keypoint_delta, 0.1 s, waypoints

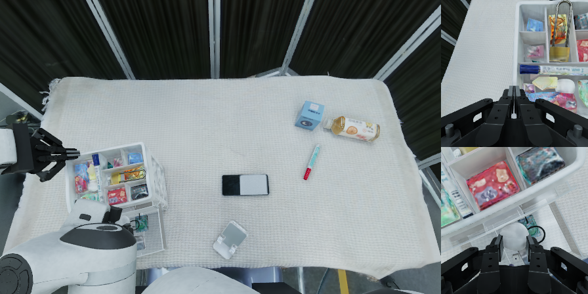R -263 676 35, 2 97 26, 97 4 -23, 29. L -379 588 207, 42 85 33, 23 25 -94, 1. Camera 851, 1 93 36, 100 -1 0

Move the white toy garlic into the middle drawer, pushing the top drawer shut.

R476518496514505466460503492 L500503498500500499502503491
